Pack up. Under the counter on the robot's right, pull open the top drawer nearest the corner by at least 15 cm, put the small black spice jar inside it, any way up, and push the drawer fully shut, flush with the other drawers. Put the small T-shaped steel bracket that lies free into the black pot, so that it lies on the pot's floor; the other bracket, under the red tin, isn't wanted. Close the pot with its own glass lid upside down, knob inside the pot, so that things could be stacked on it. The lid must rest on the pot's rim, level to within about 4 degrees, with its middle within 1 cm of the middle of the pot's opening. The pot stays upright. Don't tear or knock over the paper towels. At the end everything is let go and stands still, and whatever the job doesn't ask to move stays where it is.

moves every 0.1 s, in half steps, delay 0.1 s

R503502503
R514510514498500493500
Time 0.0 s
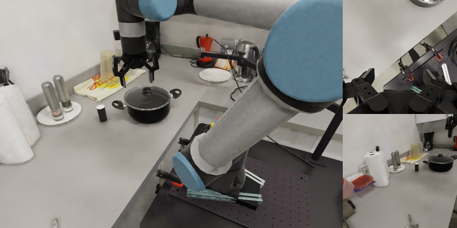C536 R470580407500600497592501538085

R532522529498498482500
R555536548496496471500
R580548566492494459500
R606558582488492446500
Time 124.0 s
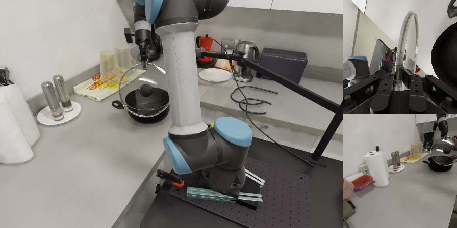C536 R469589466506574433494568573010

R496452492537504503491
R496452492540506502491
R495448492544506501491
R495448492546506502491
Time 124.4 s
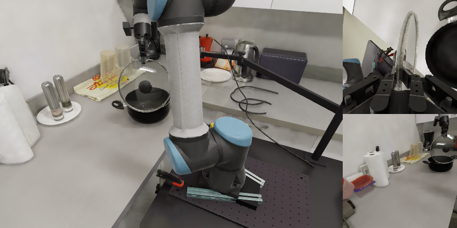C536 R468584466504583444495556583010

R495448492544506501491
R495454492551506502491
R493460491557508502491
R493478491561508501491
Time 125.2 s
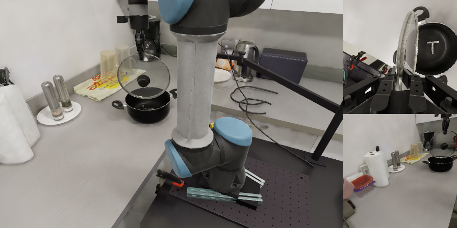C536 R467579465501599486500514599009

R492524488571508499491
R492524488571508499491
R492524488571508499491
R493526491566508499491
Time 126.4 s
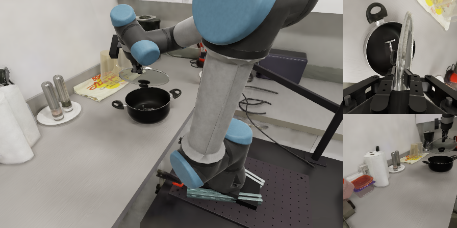C536 R464592463505583555507445583010

R499544497536504496490
R499542497534504495490
R498542499533504497490
R498544499531504497490
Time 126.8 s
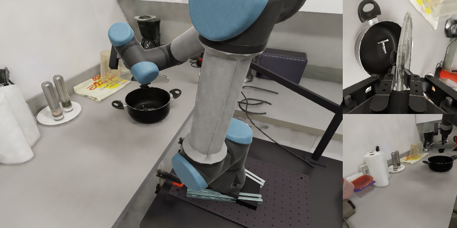C536 R464596463507574567508433574010

R498546499531504497490
R498548499531504497490
R501548498529502496490
R501550498527502495490
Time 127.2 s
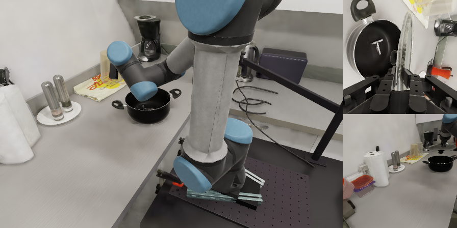C536 R464602463508565576508424564010

R501550498525502495490
R501548498523502496490
R500538500518502496490
R500536500516502497490
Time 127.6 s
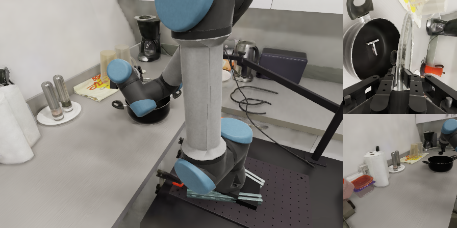C536 R464607463510556582507417555010

R500534500514500497490
R500534500514500497490
R500534500514500497490
R500532500514500497490
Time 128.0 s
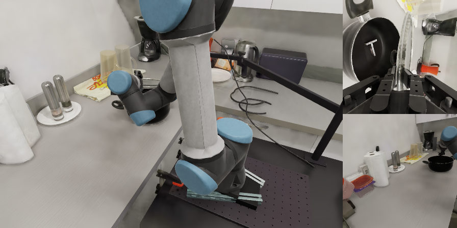C536 R464611463510550586507414550010

R501530498512502496490
R501528498511502498490
R501522498508502496490
R500520500507500498490
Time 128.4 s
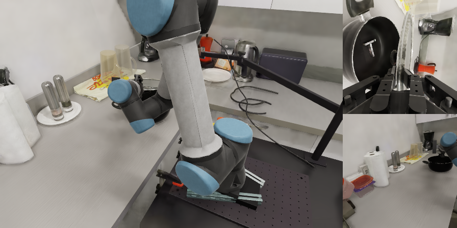C536 R464614463511545588506411545010

R500518500507500498490
R500518500507500498490
R500518500507500498490
R500516500505500498490
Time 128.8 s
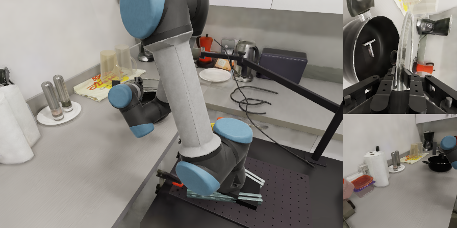C536 R464616463511543590506410542010

R500516500505500498490
R500514500
R498512499505502498490
R498512499
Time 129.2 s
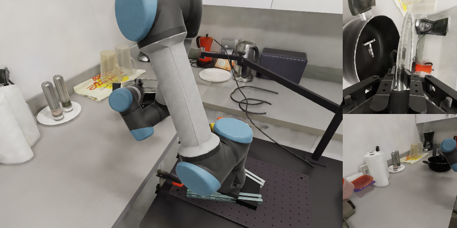C536 R464618463511541591506409540010

R498512499
R498512499504500500490
R497510501
R497510501504500500490
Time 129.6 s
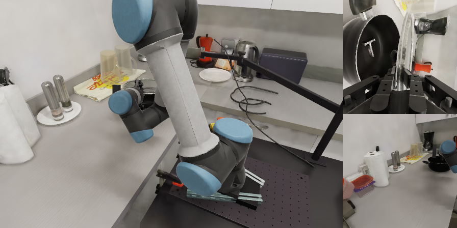C536 R464619463512539591506408539010

R497510501
R497510501505500498490
R498510499
R498510499
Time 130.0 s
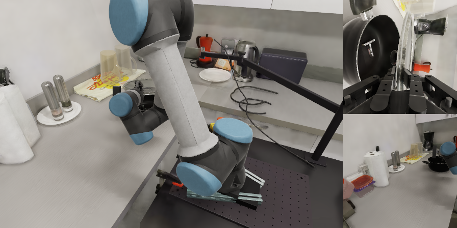C536 R464620463512538592506407537010

R500510500
R500508500
R499506502
R497504501
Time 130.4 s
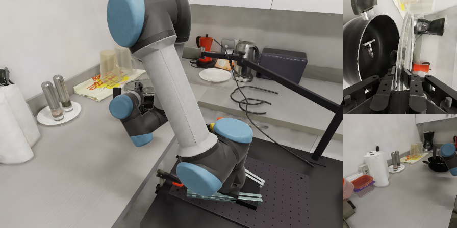C536 R464620463512537592505407536010

R497504501
hold
hold
hold
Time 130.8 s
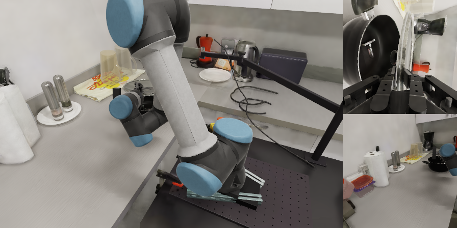C536 R464621463512536592505407536010

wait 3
R501512498
R501524498
R501534498
R501532498
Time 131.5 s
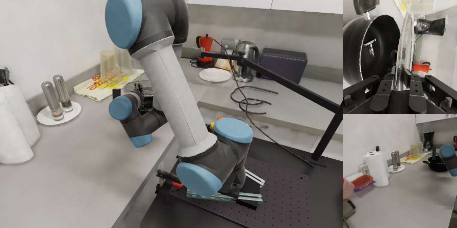C536 R464622463512536592504407536010

R501536498
R501538498
R501542498
R500534500
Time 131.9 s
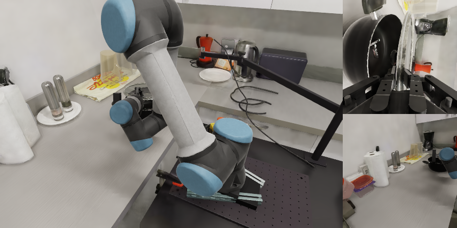C536 R464627462512537592504407536010

R500530500
R500528500
R500526500
R500526500
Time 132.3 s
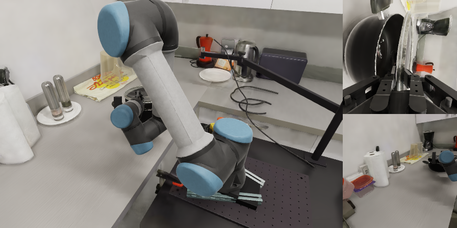C536 R464631462512537592504407536010

R500520500502500501514
R500512500502500501510
R500506500502500501510
R500502500502500501510
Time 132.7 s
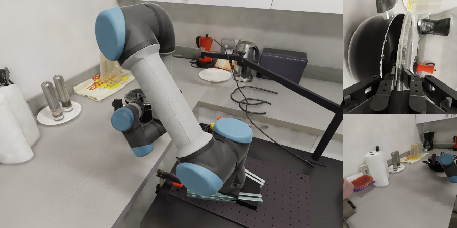C536 R464633462512536592504407536014

hold
hold
hold
hold
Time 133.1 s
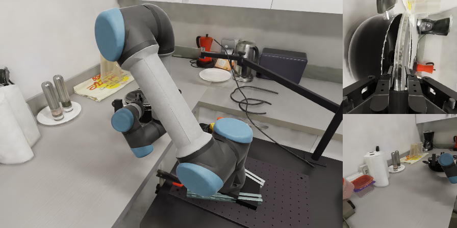C536 R464634462512536593505407535020

hold
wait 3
R500500500489500500500
R501498503480500503500
R500496504464500506510
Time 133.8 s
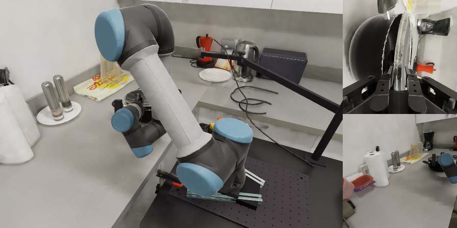C536 R464634462512537592504407537020

R502490507452502508510
R504486508445502510510
R504484508441502510510
R504486500445502510500
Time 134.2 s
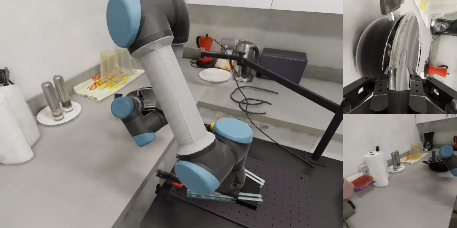C536 R463634463511553584506415553029

R503486491448502508500
R503488482452502508500
R500490477454502509500
R499494474454502509500
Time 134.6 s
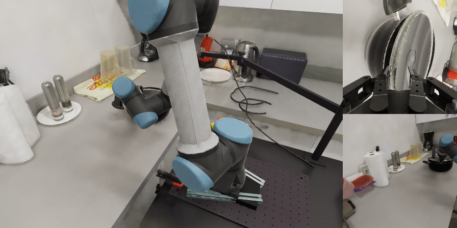C536 R464634463510571570508430571030

R498498471454502509500
R497502473450502509510
R498506476447502510510
R499508480445502510510
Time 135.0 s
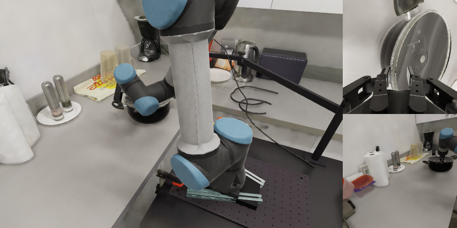C536 R463635459508584554510446583030

R497508484447502510510
R498508493456500509500
R499508502463500508500
R501506509476500506500
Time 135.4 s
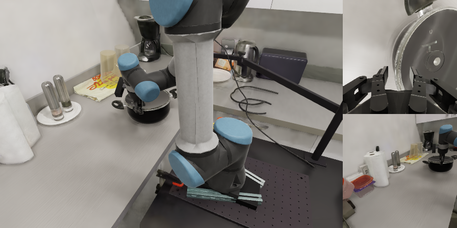C536 R463638457506594534512466593040

R503502516486500503500
R503500520492502504500
R504500523
R504502523
